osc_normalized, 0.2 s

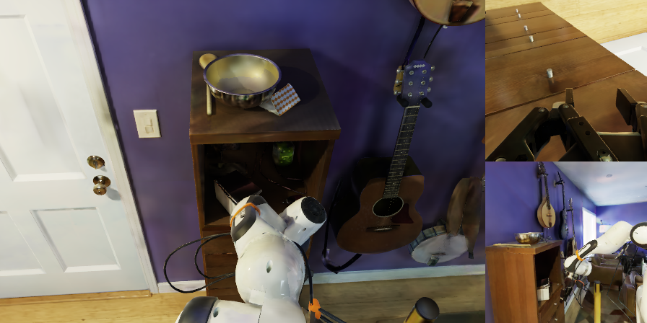R 491 -63 201, 28 33 -90, 3 94 35, 49. Camera -188 0 1212, 73 -2 -69, -1 -100 1

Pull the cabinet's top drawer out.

[0.020, -0.035, -0.019, 0.025, -0.028, -0.001, 0.08]
